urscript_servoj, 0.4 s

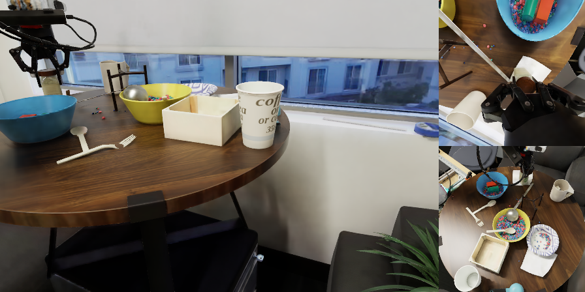R joints 42 8 3 -121 -2 129 -23, 399 401 80, 1 0 -100, -93 35 -1, 44. Camera 153 -481 245, 64 64 -42, 70 -72 -2
servoj([0.7324, 0.1341, 0.0587, -2.1078, -0.0361, 2.2550, -0.3966])
rq_move(128)

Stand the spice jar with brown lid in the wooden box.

servoj([0.7219, 0.0068, 0.0418, -1.9977, -0.0170, 2.0100, -0.4365])
rq_move(246)
